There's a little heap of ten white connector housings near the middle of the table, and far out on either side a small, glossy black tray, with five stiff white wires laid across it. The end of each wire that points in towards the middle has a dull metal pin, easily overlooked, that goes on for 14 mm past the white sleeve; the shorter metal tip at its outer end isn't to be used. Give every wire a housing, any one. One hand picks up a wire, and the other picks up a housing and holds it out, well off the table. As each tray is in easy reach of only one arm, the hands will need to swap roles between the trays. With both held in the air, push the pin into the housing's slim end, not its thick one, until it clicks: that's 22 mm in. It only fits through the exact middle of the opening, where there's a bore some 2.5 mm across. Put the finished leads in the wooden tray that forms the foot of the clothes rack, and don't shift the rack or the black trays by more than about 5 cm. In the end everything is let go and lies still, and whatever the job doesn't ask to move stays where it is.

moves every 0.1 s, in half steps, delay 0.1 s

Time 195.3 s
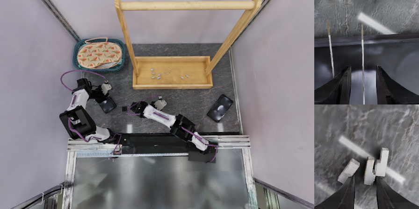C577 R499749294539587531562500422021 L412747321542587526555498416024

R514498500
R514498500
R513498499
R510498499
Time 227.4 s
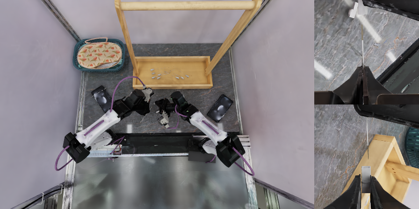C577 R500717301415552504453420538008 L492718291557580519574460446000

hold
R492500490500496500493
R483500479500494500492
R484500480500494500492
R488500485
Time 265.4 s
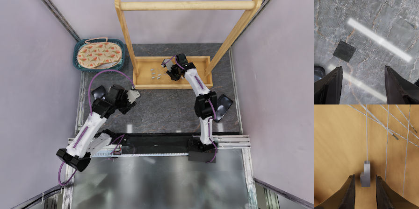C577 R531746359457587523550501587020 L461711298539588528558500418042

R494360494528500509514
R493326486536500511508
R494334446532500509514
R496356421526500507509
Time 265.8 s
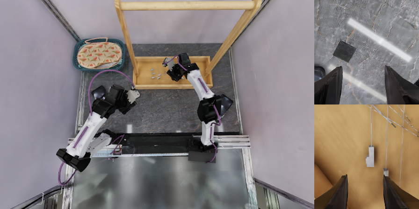C577 R532736356456585528550497587034 L461711298539588528558500418042

R494396403518498505512
R489424400512498503506
R490450424509498501507
R493460448508500503500
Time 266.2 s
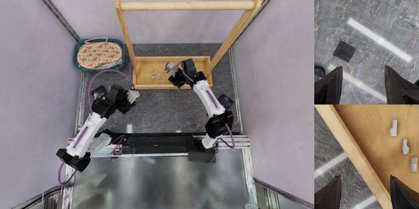C577 R532719340453581535550492586048 L461711298539588528558500418042

R495468478508500503500
R495476492506502502500
R494478501509500501500
R494478501509500501500
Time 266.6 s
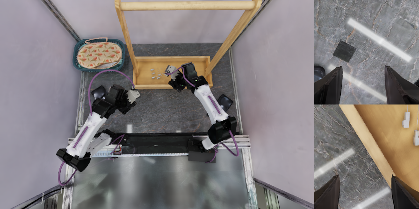C577 R532717335453581535550492586051 L461711298539588528558500418042

R494478501509500501500
R493476500509500501500
R493476503509498501500
R494482501506498502500
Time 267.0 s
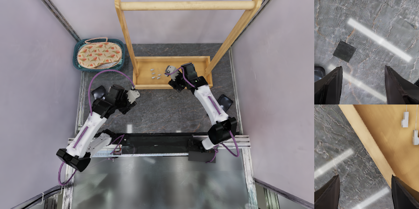C577 R532716335453581536550490586051 L461711298539588528558500418042

R498492503
hold
hold
hold
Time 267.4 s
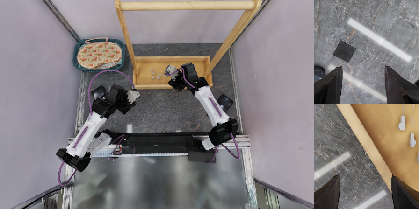C577 R532714335453580538550489586051 L461711298539588528558500418042

hold
hold
hold
hold
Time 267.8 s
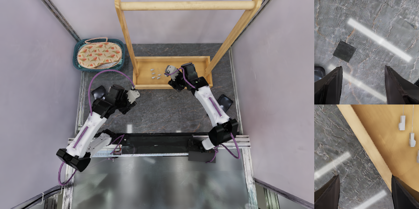C577 R532714335453580538550489586051 L461711298539588528558500418042

hold
hold
hold
hold
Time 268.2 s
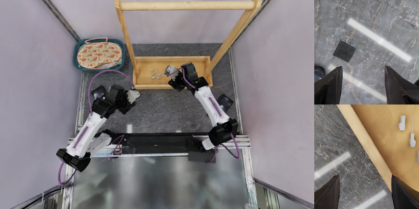C577 R532714335453580538550489586051 L461711298539588528558500418042

hold
hold
hold
hold
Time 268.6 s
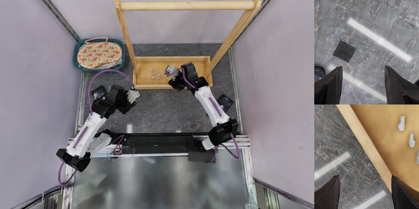C577 R532714335453579538550489586051 L461711298539588528558500418042

done
